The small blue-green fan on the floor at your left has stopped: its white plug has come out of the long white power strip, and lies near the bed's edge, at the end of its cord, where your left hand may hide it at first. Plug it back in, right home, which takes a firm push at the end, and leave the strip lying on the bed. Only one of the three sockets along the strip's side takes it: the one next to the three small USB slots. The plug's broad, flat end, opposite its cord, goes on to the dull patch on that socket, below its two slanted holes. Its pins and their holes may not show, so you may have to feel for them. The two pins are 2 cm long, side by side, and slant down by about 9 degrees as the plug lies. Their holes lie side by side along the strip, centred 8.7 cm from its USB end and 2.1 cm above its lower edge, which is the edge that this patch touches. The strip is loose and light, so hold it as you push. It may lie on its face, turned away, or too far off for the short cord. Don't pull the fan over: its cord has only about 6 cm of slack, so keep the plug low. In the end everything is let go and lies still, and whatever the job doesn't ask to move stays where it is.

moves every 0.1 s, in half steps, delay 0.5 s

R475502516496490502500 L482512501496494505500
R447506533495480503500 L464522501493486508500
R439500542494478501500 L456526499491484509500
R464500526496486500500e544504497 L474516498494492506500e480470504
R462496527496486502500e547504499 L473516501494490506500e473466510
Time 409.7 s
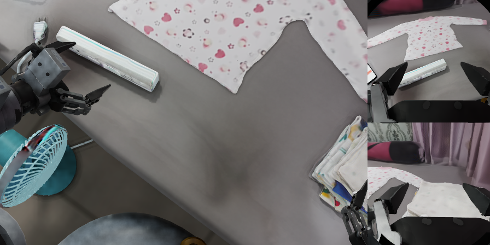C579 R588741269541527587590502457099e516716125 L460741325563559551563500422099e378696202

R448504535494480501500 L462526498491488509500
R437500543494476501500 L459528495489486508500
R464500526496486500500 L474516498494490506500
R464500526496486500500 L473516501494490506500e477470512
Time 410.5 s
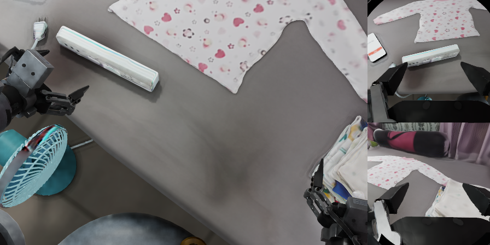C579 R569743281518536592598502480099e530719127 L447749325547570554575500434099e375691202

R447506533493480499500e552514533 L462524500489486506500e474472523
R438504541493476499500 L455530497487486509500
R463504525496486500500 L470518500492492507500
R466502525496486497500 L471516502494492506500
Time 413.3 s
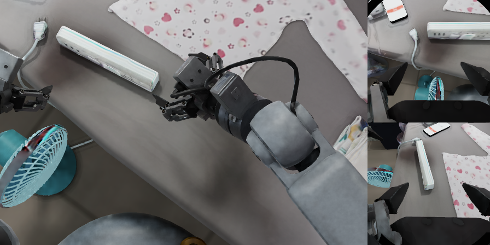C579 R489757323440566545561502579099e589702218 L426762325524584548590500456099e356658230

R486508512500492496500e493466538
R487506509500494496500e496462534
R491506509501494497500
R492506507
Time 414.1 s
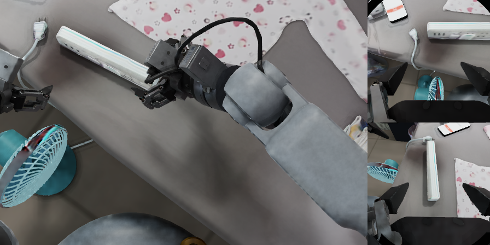C579 R479760328437570534549501587099e585691236 L426762325524584548590499456099e355655232

hold
hold
hold
hold
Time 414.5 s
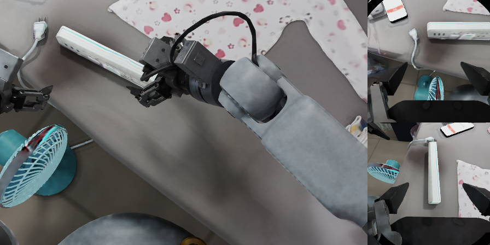C579 R477761328437571532547501588099e583688239 L426762325524584548590499456099e355655233

R482520510502498504478 L499508523502490499488
R464544517504498507477 L495516546502480499488
R457562517501500506484 L498520556504478498491
R477544508 L500512534504488498500
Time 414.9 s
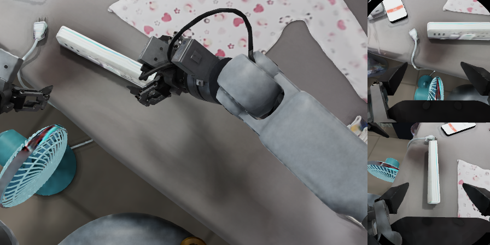C579 R477762329437571532546502589099e582687241 L426762325524584548590499456099e355656234

R481542511501502502485 L499514537502486499487
R476548515502502504485 L495520550502478499488e503532555
R473554508500500504490 L498516556504480498492e505530559
R489534506 L497512529502488499500
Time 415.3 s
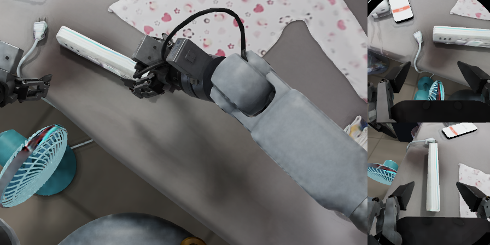C579 R471768331434568532545501589077e578690242 L425764333519583552594500467087e355660239

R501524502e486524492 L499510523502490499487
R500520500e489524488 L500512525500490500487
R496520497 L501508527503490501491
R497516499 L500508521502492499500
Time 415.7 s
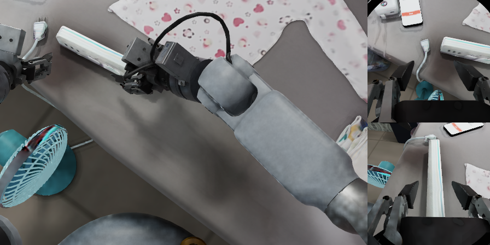C579 R466776334432566533545501589063e572696243 L424767341513582555598499479076e356666247

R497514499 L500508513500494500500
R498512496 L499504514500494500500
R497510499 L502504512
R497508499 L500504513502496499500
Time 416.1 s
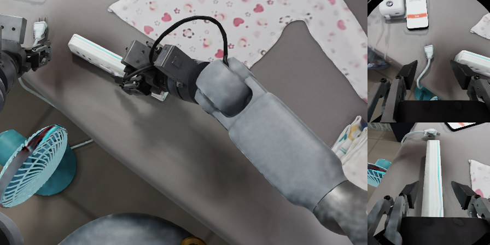C579 R466780334433566533546501589063e568699243 L424769346508582557599500487063e357670253

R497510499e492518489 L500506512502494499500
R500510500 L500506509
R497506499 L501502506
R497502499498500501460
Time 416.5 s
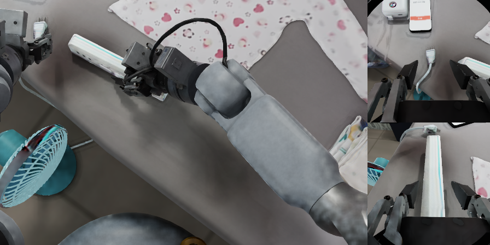C579 R466782334433566533545500589063e567702241 L424770349506582557600499490063e357671257

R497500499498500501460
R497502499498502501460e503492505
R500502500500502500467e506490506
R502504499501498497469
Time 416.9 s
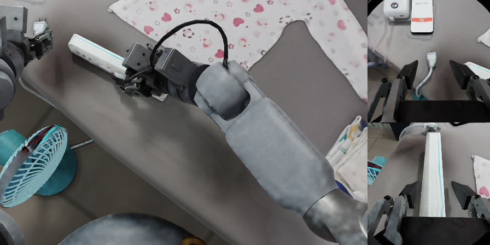C579 R466784334433566534545501589063e565705239 L423771351505581558600499493063e358672259

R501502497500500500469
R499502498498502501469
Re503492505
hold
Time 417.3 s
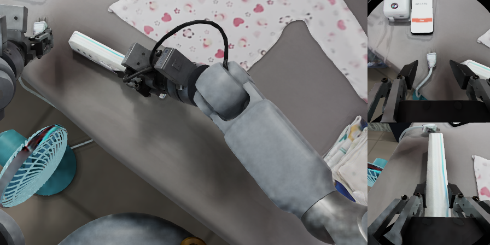C579 R466784334432566534546501589031e565707239 L423771351505581558600499493063e358672259

hold
hold
hold
R502502499500500500516 L500522509500498500494
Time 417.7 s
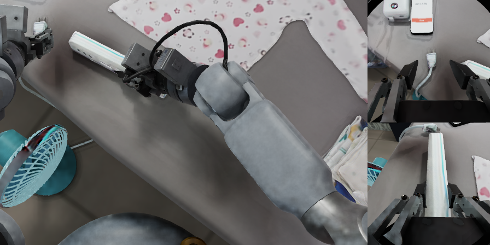C579 R466784334432565534546502589031e565706239 L423771351505581558600499493063e358672259

R502502499500500500516 L499538514500496500494
R500502500500500500514 L495530512
R509496500 L494526510
R515496494 L497526511
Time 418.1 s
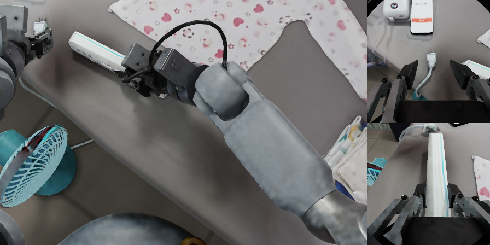C579 R466784334433566534546501589031e565706239 L424771351505581558600499493063e358672260

R513496495 L498518508
R509494495 L499514507501500502495
R511494494 L499514507501500502495
R514496497 L496514505
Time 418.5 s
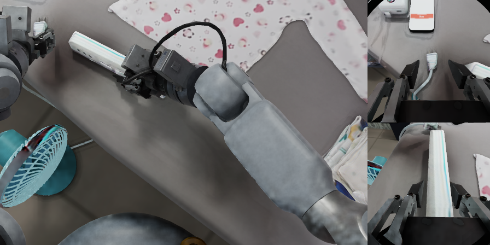C579 R466784334433566534546501589046e566706239 L424777353504581558600498495058e359673264

R507494501 L497508504
R504492500 L500506504
R508492498 L501508506
R511494499 L498510505
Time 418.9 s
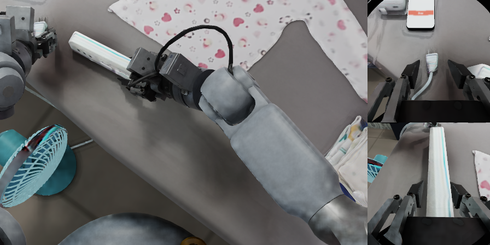C579 R469785332433566534546502589046e568706237 L424781354504581558600499495054e360675267

R511494499 L498510505
R507494501 L499506503
R504494503501498502460 L499502503500500500460
R500494504501498502460 L500502500500500500460
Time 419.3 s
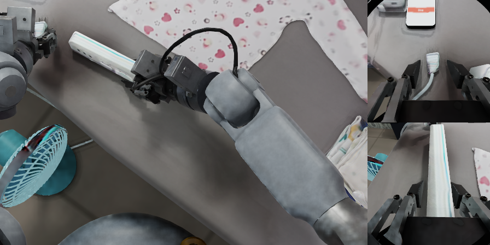C579 R471785331433566534546502589046e570706236 L423783355504581558600499495053e361676268

R500496504502500499465e497506495 L500500500500500500460
R500496504502500499468e497508495 L500500500500500500475
R496494502501502502468 L500500500500500500475
R498496501501500502469 L500500500500500500475
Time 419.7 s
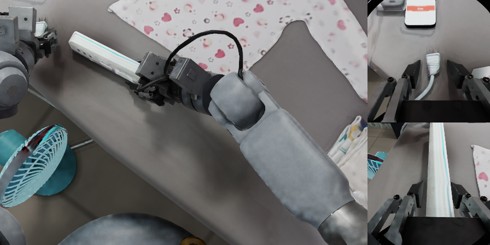C579 R472785330432566533545502589034e571706235 L423785355504581558600499495042e361676269

R498496501
R499496503
R499496503
hold
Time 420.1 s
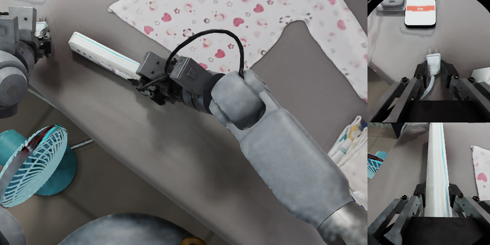C579 R473785331433566534546501589032e571706235 L423785356504581558600499495026e361677269

hold
hold
R495492498 L493490474
R492486498500502500490 L488478449
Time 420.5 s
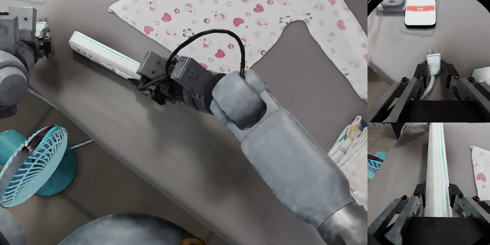C579 R473784331433566534546501589032e571706234 L423785356504581558600499495026e361676269

R488488495500506500490 L503482439503514501490
R487492493500510500490 L518486445505526502490
R482498487498512501490 L524494444506530503490
R480500488498512501490 L530496447508534502490
R481502490500512500490 L537498446506536503490
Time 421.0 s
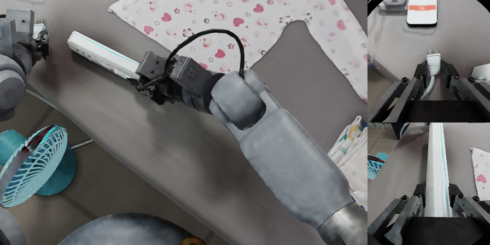C579 R472783330433566534546501589032e571707234 L421783351503581558600500495026e360674266

R484502491500510500490 L538498448506536503490
R488504491498506501490 L550498450507536501490
R493506495 L548500454507532501490e500492504
R497506499500504500490e503492505 L535500467504520500490e501498502
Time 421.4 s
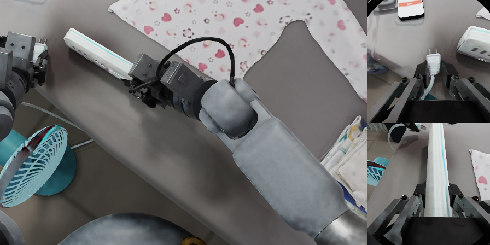C579 R469782329436566539553501585032e570710231 L427781340515578561596503472026e357667261

R497506499e505490509 L528500476503514501490
L530498479504518500490
R498502501 L529496482504516498490
L520500482503512501490
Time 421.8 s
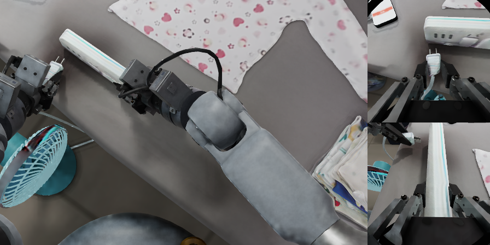C579 R466783327437566542557502582032e569712229 L436780331529575559586507449026e357663261

R499502503 L519500485503510501490
L513498491
L512498500
Re504488511 L513500507500502500490
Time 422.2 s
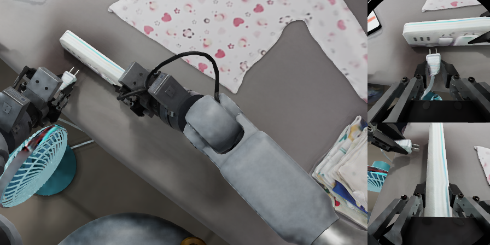C579 R466784327438566543558502581032e569712230 L441780327536573558580509440026e357663263

Re504486511 L514500508
L511500508502504499490
L510502506
L508500507
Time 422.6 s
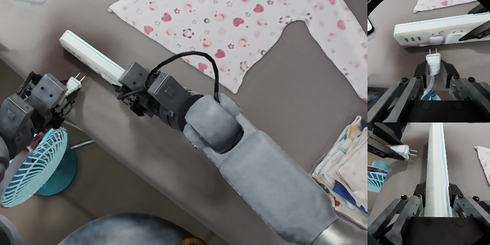C579 R466784327438566543558502581032e569711230 L444780325538573557577510437026e358662265

L505498504
hold
hold
hold
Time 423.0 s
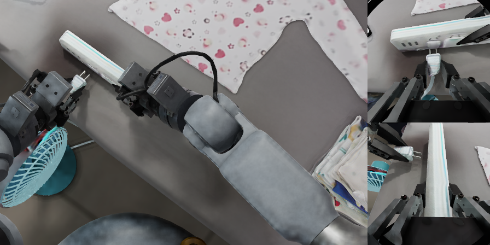C579 R466784327438566543558502581032e570710231 L446780326539573557576510435026e358663266

hold
L502502504507500501490
L504502507514500501490
L506504506513500500490
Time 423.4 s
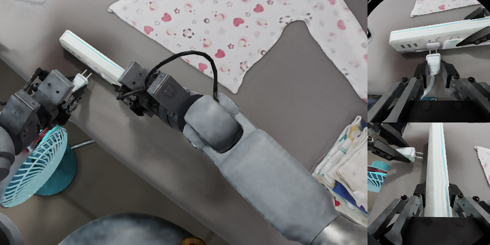C579 R466784327438566543558502581032e570710231 L447780327539573557576510435026e358664267

L506504506512500500490
L505502509507498501490
L507504508
L507502508
L505504509
